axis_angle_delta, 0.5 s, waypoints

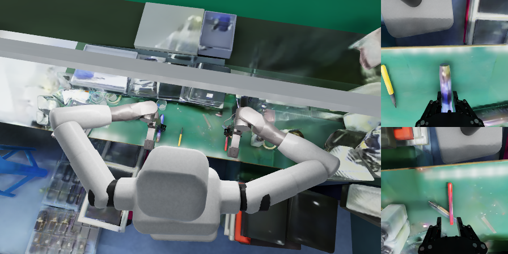R 301 -243 83, 1 0 -100, 21 98 0, 32. L 341 143 24, 0 0 -100, 13 99 0, 23. Camera -1 -39 1139, 31 1 -95, 3 -100 0

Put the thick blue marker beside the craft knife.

right position: 0.0 0.0 0.0; gripper: 3.1
left position: -0.1 -0.1 -0.7; rotation: -0.04 -0.04 -1.00 0.4; gripper: 3.4
